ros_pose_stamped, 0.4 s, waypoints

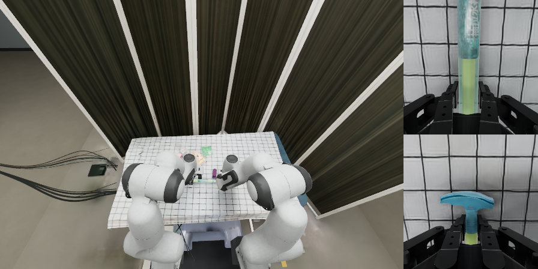R 416 -129 24, 0 0 -100, -100 1 0, 16. L 419 126 25, 0 0 -100, -100 2 0, 26. Camera -53 49 1141, 64 0 -77, 1 -100 0
right_pose: {position: {x: 0.4162, y: -0.1294, z: 0.0239}, orientation: {x: 0.703, y: -0.711, z: -0.001, w: 0.001}}
right_gripper: {position: 0.0158}
left_pose: {position: {x: 0.4191, y: 0.1261, z: 0.0253}, orientation: {x: 0.702, y: -0.713, z: -0.001, w: 0.000}}
left_gripper: {position: 0.0262}

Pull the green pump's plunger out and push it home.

right_pose: {position: {x: 0.4159, y: -0.1148, z: 0.0231}, orientation: {x: 0.702, y: -0.712, z: 0.000, w: 0.001}}
right_gripper: {position: 0.0002}
left_pose: {position: {x: 0.4193, y: 0.1261, z: 0.0255}, orientation: {x: 0.702, y: -0.712, z: -0.002, w: 0.000}}
left_gripper: {position: 0.0004}
